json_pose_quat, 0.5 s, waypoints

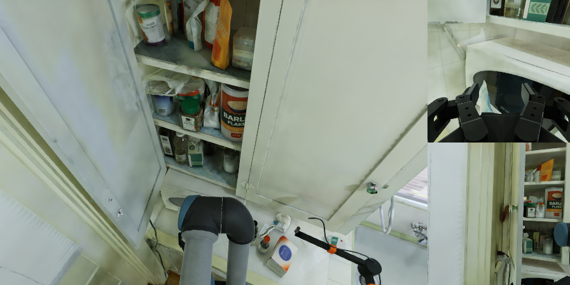R 554 -57 280, 96 -15 -25, -13 -98 12, 60. Camera 119 20 1332, 61 -27 -75, -41 -91 0
{"arm": {"position": [0.554, -0.057, 0.280], "rotation": [0.086, 0.789, -0.014, 0.608], "gripper": 0.060}}

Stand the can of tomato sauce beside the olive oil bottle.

{"arm": {"position": [0.537, -0.058, 0.413], "rotation": [0.069, 0.806, -0.031, 0.587], "gripper": 0.062}}
